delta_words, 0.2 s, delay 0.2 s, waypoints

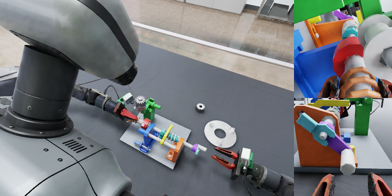R 261 623 263, -86 -1 50, 50 0 86, 25. L -48 604 405, 87 -1 -50, -16 -95 -27, 29. Camera 696, 0 76 66, 100 0 0

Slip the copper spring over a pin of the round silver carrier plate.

R right 0 tipnear 1 open 1 L left 30 down 2 away 18 tipaway 0 close 4
